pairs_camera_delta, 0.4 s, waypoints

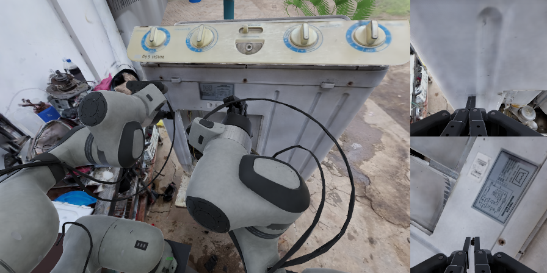R 107 -88 509, 29 -58 77, -48 -78 -40, 8. L -149 -85 687, 22 -10 97, 97 10 -21, 0. Camera 1003, -9 -66 -75

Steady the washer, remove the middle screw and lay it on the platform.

R: position x=+3 y=+48 z=+38 rotation rx=-11.4 ry=-2.8 rz=+9.3 grip=-8 | L: position x=-4 y=+8 z=-7 rotation rx=-1.5 ry=+0.0 rz=+0.1 grip=+1
